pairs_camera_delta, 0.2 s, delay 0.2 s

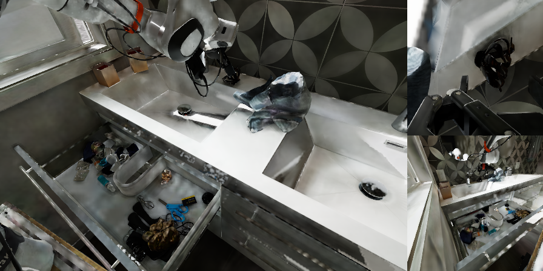R 89 -259 753, 41 24 88, -40 -82 41, 72. Camera 446, -6 -71 -70

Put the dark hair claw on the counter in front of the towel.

position x=+34 y=+14 z=+60 rotation rx=-0.2 ry=-2.6 rz=-3.7 grip=+1
